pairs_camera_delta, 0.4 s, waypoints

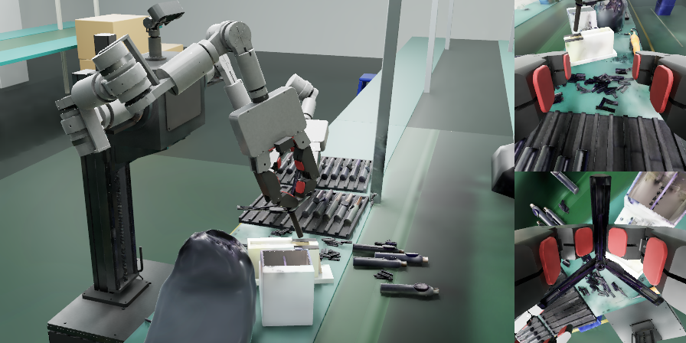R 103 79 1563, 33 88 35, -80 46 -40, 3. L 95 34 1902, -23 68 -69, -96 -2 29, 106. Camera 852, 0 -94 -34

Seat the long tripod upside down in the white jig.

R: position x=+1 y=+3 z=+2 rotation rx=-0.2 ry=+0.1 rz=+0.0 grip=-3 | L: position x=+0 y=+0 z=+0
